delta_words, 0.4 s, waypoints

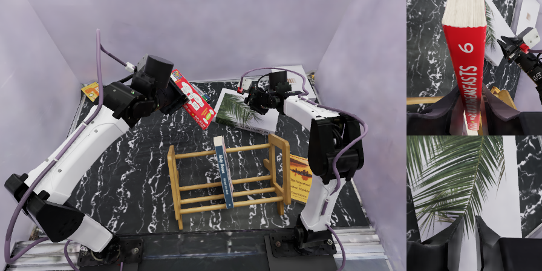R 187 728 631, -50 65 57, 42 -39 82, 13. L -68 516 472, 22 61 76, 74 -61 28, 17. Camera 830, -1 83 56, 100 2 0

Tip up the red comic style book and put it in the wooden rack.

R right 61 up 8 away 27 tipaway 12 cw 4 tipright 6 open 1 L right 1 up 5 near 24 tipnear 1 tipleft 9 close 14
